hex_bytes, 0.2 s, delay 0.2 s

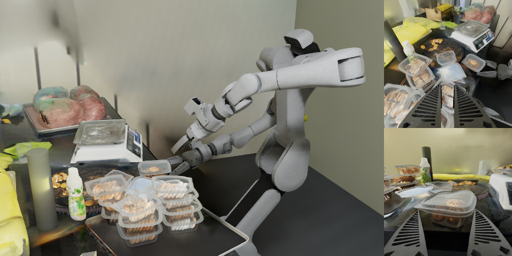R -125 832 1711, -86 19 -48, -49 0 87, 119. L -51 578 1368, -57 71 43, 60 0 80, 28. Base. Camera 859, 0 34 94, 100 0 0

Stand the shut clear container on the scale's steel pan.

8037F9842800800800001800800800800800800C02800800800
